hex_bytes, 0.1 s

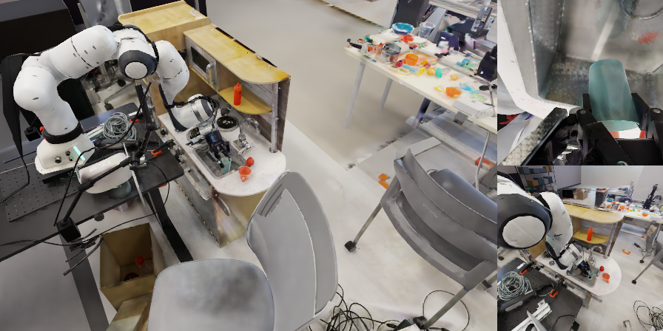R -113 1109 1083, 40 73 -55, 69 15 71, 46. Camera 1118, 0 72 69, 100 0 0

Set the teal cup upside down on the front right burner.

7F28067497E97EA613EEC
